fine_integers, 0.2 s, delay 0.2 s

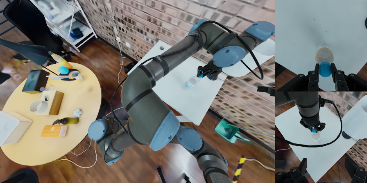R 245 -499 432, 48 12 -87, 25 -97 0, 87. L 409 -398 228, 0 0 -100, -1 -100 0, 30. Camera 81 4 761, 32 7 -95, 8 -100 -5
24515,-49867,43236,-29510,-3689,-7844,8707,40949,-39825,22824,-31415,80,-17,3027

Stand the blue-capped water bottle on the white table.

24505,-49865,43210,-29506,-3701,-7854,8708,40975,-39854,22616,-31393,82,16,5387
